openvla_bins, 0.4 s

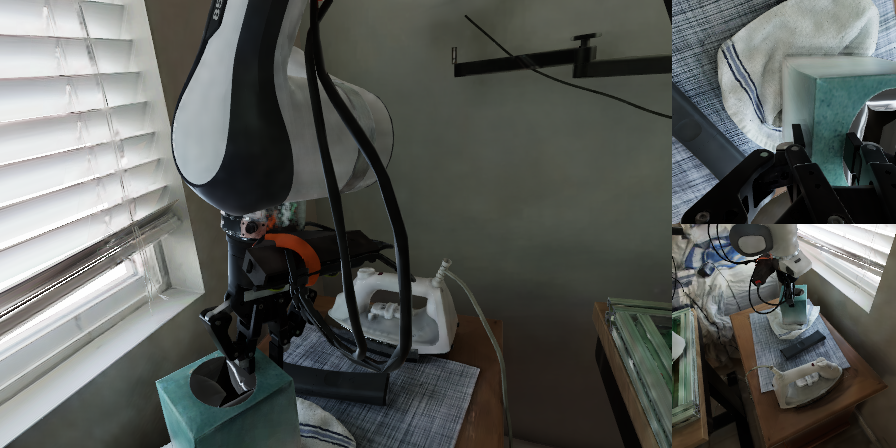R -86 168 473, -6 97 25, -76 12 -64, 33. Camera 461, -7 -93 -35

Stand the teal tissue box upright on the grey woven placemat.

128 128 128 128 128 127 81
